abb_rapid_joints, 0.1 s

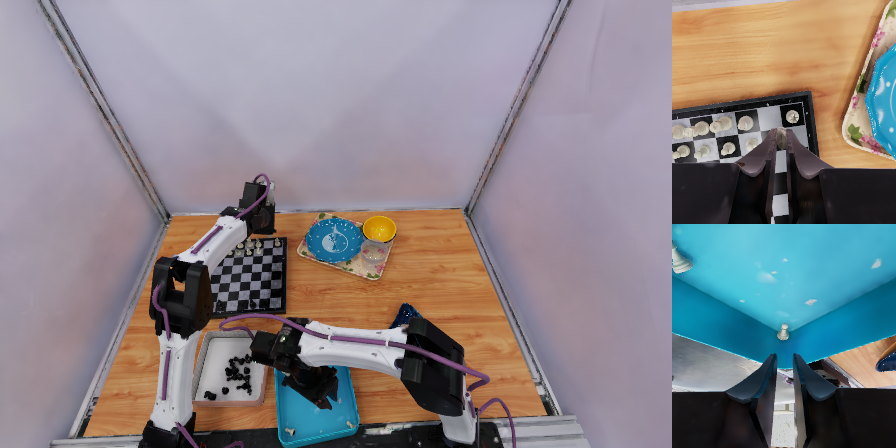R joints 71 113 88 -74 -3 17, 80 -16 87, -10 -13 -99, 81 -59 0, 15. L joints -16 131 114 -27 -6 -7, 579 163 115, 71 -8 -70, -10 -99 1, 8. Camera -108 -16 886, 67 -4 -74, -4 -100 1
T_ROB_R: MoveAbsJ [70.8,112.8,87.6,-73.7,-2.9,16.6], vmax, fine, tool0;
T_ROB_R: g_MoveTo 14.7;
T_ROB_L: MoveAbsJ [-15.7,130.9,113.8,-27.0,-6.5,-7.0], vmax, fine, tool0;
T_ROB_L: g_MoveTo 7.5;

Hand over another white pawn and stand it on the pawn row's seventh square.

T_ROB_R: MoveAbsJ [70.6,112.9,87.6,-74.9,-3.4,16.4], vmax, fine, tool0;
T_ROB_R: g_MoveTo 14.9;
T_ROB_L: MoveAbsJ [-15.1,131.4,112.4,-23.2,-9.5,-7.8], vmax, fine, tool0;
T_ROB_L: g_MoveTo 1.7;
